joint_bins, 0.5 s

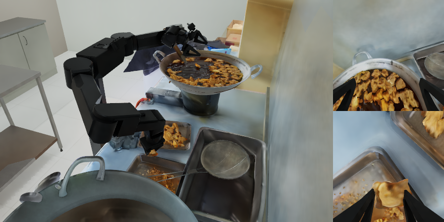R joints -84 43 108 -102 -8 69 4, 334 -212 97, -18 11 -98, 58 81 -2, 43. L joints 91 -50 -77 130 38 58 -82, 458 202 481, 94 0 -35, -12 -94 -31, 99. Camera 698 -1001 924, -28 78 -56, 94 34 0

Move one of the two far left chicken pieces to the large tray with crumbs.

130 124 154 145 212 116 53 102 128 128 128 128 128 128 128 252
